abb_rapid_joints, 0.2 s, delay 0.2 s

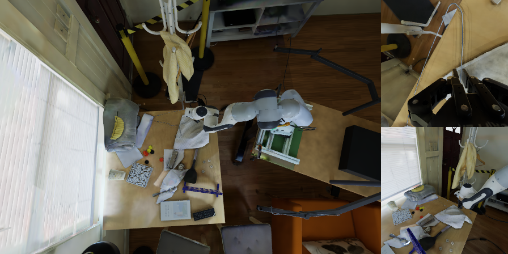R joints 43 43 -25 -110 12 160 -40, 639 178 37, 23 -12 -96, -80 55 -26, 14. Camera 494 621 1552, 8 -23 -97, -94 -34 0
MoveAbsJ [43.2,43.3,-25.4,-110.1,12.1,160.2,-40.2], vmax, fine, tool0;
g_MoveTo 14.2;

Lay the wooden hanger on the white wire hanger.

MoveAbsJ [37.1,28.6,-22.1,-118.4,19.6,158.9,-42.6], vmax, fine, tool0;
g_MoveTo 21.0;
